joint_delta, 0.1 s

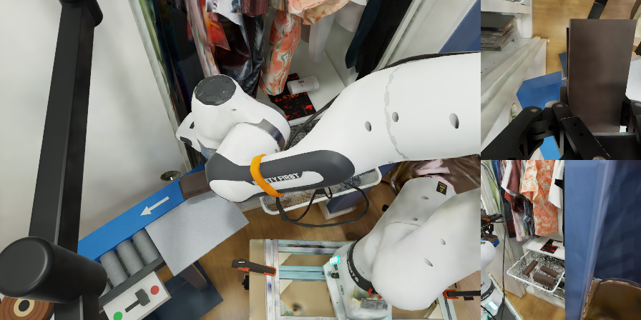R joints 62 -14 0 -150 0 137 -48, 379 -190 210, 3 2 -100, -36 93 1, 46. Camera 322 146 968, 1 -45 -89, -100 -2 0

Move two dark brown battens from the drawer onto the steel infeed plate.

R521506512518494478449460
